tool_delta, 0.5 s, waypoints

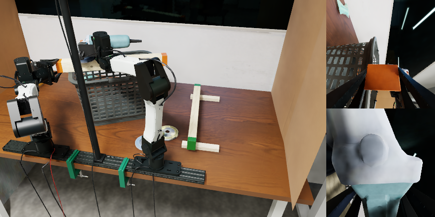R -291 448 1198, -27 0 96, -3 -100 -1, 62. L -487 548 1157, 48 1 87, -1 -100 1, 54. Camera 853, 0 56 83, 100 -1 0

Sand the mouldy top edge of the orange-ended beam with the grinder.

R568463508509502487459 L500500500500500500460
